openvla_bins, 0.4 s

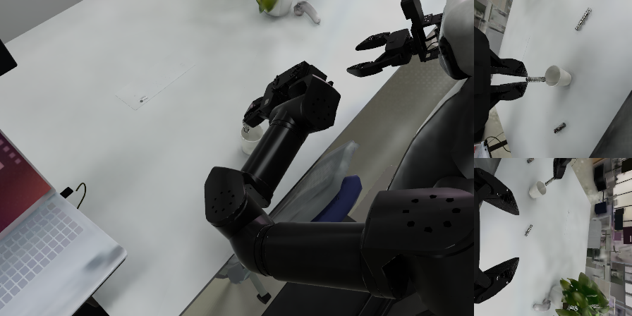R 317 -277 1028, -73 5 68, 42 -76 50, 92. L 26 -107 976, -50 22 83, -30 86 -41, 10. Camera 936, 0 -53 -85

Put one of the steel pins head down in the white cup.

128 128 128 128 128 128 255 136 122 136 115 122 157 0
